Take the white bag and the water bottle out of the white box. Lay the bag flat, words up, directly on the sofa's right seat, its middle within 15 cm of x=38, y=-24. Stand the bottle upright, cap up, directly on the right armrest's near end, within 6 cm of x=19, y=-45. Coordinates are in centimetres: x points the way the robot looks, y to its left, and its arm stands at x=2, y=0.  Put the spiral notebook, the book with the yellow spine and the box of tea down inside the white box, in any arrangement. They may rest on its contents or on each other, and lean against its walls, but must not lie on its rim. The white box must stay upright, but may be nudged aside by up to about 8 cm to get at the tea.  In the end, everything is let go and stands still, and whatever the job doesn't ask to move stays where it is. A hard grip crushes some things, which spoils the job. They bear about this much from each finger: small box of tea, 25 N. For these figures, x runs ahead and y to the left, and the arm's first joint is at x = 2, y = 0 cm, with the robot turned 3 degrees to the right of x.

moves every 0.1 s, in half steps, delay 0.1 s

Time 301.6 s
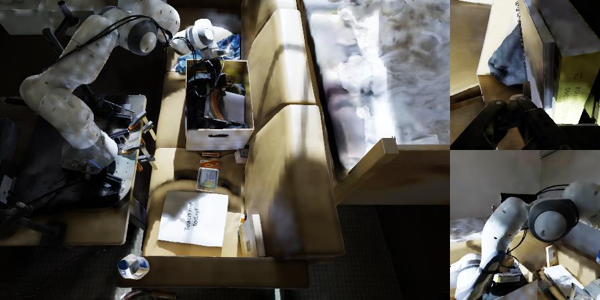C563 R494787469523565428452572550062e418667446

R481564500536518509508
R478550499528514509507
R477532500519510508500
R479522503513508506500
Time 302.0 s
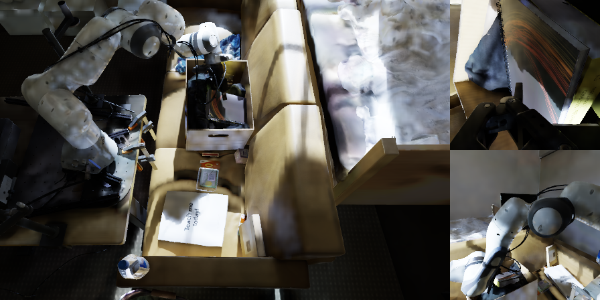C563 R494792468518573434454566560070e421666443

R479520503512506504500
R480522502510506505500
R480522502510504505500
R487518501509504504500
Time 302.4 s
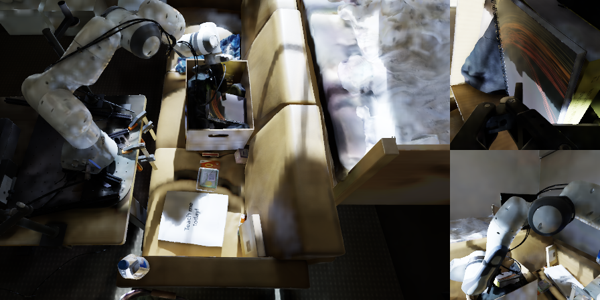C563 R493793469516574435454564562070e422665443

R491514501507502503500
R496508500
R497504502
R497502502
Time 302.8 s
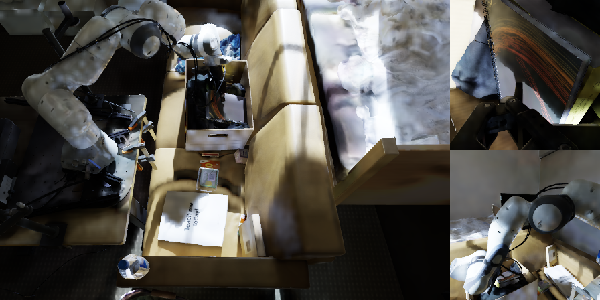C563 R492795468514576437454561564070e422665442

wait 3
R501494513503500501500
R502488527507500500500
R504474537509500499500
R505460544509500499500
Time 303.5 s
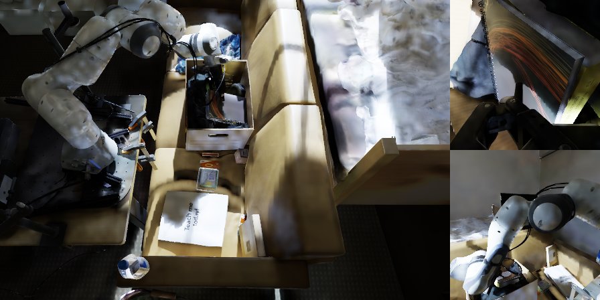C563 R491794471514578439454560566070e422663442

R508430544507500500500
R509406542505502501500
R510374520514508503509
R509352499522512506509
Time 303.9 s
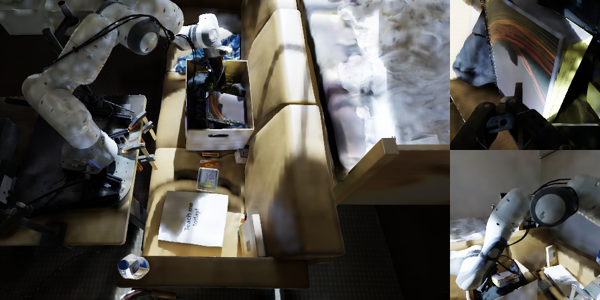C563 R491785477514581443456557569071e421658440

R513342455535518507515
R513342417545524508507
R515380370549524508508
R512420334548522506500
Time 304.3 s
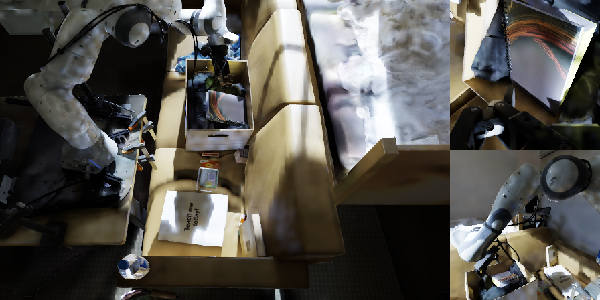C563 R496761473506592461465539585086e420638427

R506464315545518506500
R501494311541516506500
R500506318540514504500
R505506325539512502500
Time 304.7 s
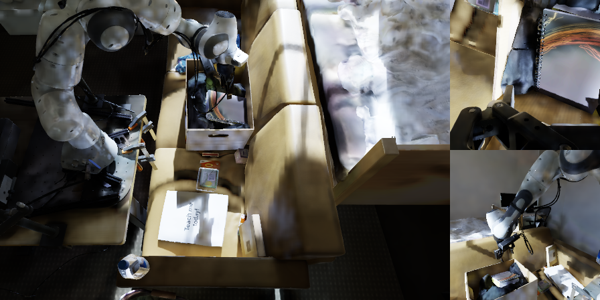C563 R500758444500598482476517596088e419622407

R510504331539512502500
R517500334538512501500
R523510337538512501500
R528522341537512499500
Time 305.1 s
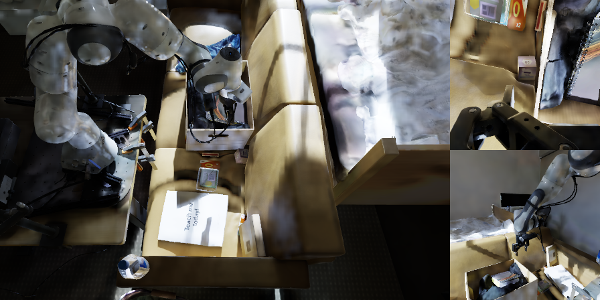C563 R501760420497600500484499599088e419618393

R530560379529506499500
R534594417521502497500
R533602466512498497500
R532600499506496499500
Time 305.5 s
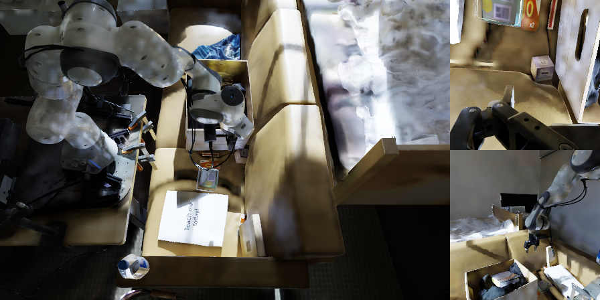C563 R502769398498599515491485598088e423620381

R534568514504494500500
R538538512503494498500
R536516506502494496500
R536508502502496496500
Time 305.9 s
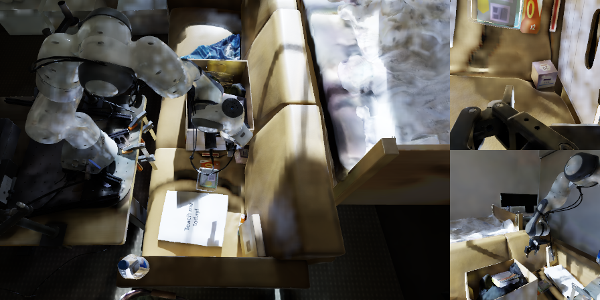C563 R503777400497599516491484598088e429625379

R531506500
R528506500
R523508500
R515510498
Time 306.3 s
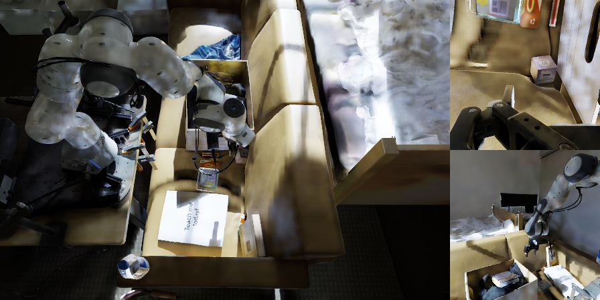C563 R506776400499599517490483598088e430626379

R508508498
R501504497
hold
R496496498
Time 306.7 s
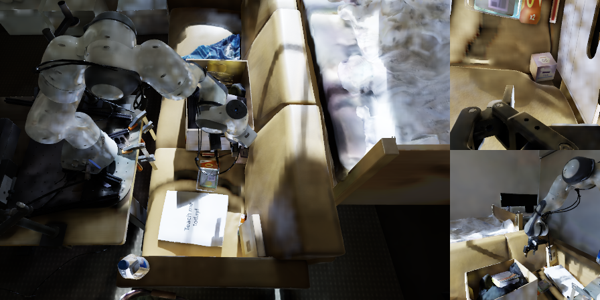C563 R507778400499598517489483598088e431628379

R495496496
R496496498
R496496498
R496496498
R497496499
R497496499
R498494501
R498494501
R498496501
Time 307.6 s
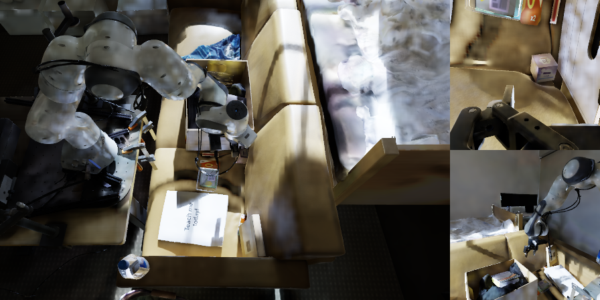C563 R507778400498598517489483598088e431628379

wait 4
R497504499e501502502
R497516499497498502500e510510497
R497532499496496505500e519524489
R497554499495494508500e532542479
